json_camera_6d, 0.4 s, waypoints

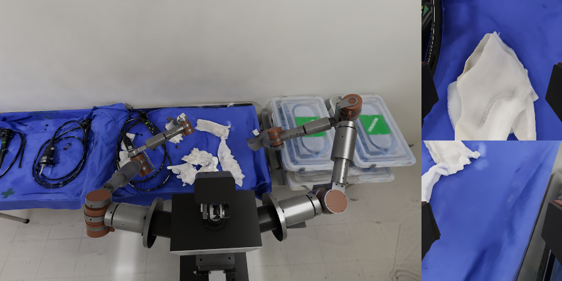R 256 -22 1302, -21 -17 96, 85 -51 10, 72. L -260 -102 1451, -39 5 92, 72 -61 33, 71. Camera 1321, 0 -49 -87
{"right": {"position": [0.256, -0.022, 1.302], "rotation": [-0.477, -0.841, -0.256, 0.853, -0.513, 0.095], "gripper": 0.072}, "left": {"position": [-0.260, -0.102, 1.451], "rotation": [-0.581, -0.788, -0.202, 0.716, -0.614, 0.332], "gripper": 0.071}}

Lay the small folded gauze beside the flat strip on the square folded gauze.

{"right": {"position": [0.256, -0.022, 1.302], "rotation": [-0.477, -0.841, -0.255, 0.853, -0.513, 0.096], "gripper": 0.072}, "left": {"position": [-0.362, -0.063, 1.360], "rotation": [-0.604, -0.768, -0.213, 0.703, -0.639, 0.312], "gripper": 0.072}}
